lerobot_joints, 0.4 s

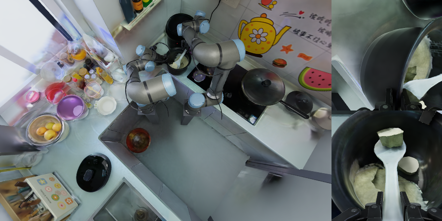R joints -76 -106 -98 -88 113 -133, 469 -122 158, -43 31 -85, 60 80 -1, 26. L joints -68 -73 -143 -56 51 1, 382 37 141, 24 -60 -77, 29 -71 64, 14. Camera -352 -19 1207, 26 4 -97, 4 -100 -3
{"right_j1.pos": -75.9, "right_j2.pos": -105.6, "right_j3.pos": -98.1, "right_j4.pos": -87.8, "right_j5.pos": 112.6, "right_j6.pos": -133.5, "right_grip.pos": 29, "left_j1.pos": -68.1, "left_j2.pos": -72.7, "left_j3.pos": -142.5, "left_j4.pos": -56.3, "left_j5.pos": 50.8, "left_j6.pos": 0.6, "left_grip.pos": 16}

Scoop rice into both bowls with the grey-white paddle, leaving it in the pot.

{"right_j1.pos": -86.3, "right_j2.pos": -105.6, "right_j3.pos": -98.1, "right_j4.pos": -95.1, "right_j5.pos": 124.7, "right_j6.pos": -133.0, "right_grip.pos": 0, "left_j1.pos": -68.1, "left_j2.pos": -72.7, "left_j3.pos": -142.5, "left_j4.pos": -56.3, "left_j5.pos": 50.8, "left_j6.pos": 0.6, "left_grip.pos": 0}
